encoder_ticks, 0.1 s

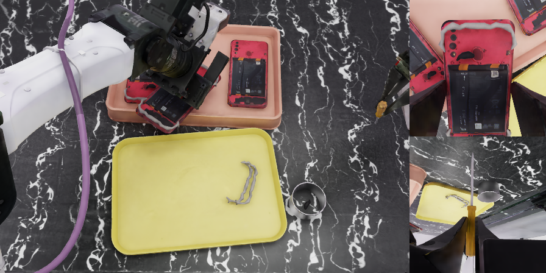R joints -9 115 108 -93 -10 46, 323 -301 157, -14 19 -97, -82 -57 1, 10. L joints -35 116 95 -38 0 2, 398 35 92, 42 -28 -86, -58 -81 -2, 81. Camera -6 -7 710, 44 0 -90, 1 -100 0
1944,3354,3277,990,1933,2568,10,1655,3366,3128,1611,2044,2065,81

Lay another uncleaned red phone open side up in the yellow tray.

1944,3354,3277,990,1933,2568,0,1662,3287,3040,1648,2172,2225,62
